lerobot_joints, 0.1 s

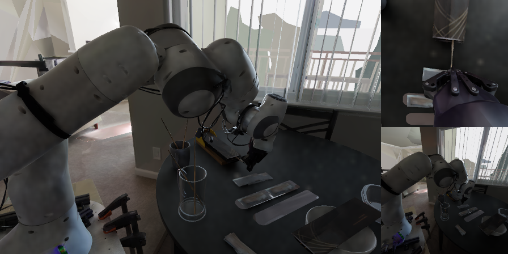R joints 150 -59 -145 -86 -23 136 101, 709 16 31, 2 24 -97, 100 -6 1, 0. Camera 52 -504 562, 51 76 -39, 83 -56 1
{"j1.pos": 149.6, "j2.pos": -59.1, "j3.pos": -145.4, "j4.pos": -86.1, "j5.pos": -22.7, "j6.pos": 136.4, "j7.pos": 101.0, "grip.pos": 0}

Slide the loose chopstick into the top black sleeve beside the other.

{"j1.pos": 150.1, "j2.pos": -57.1, "j3.pos": -145.1, "j4.pos": -88.4, "j5.pos": -26.7, "j6.pos": 135.7, "j7.pos": 106.2, "grip.pos": 0}
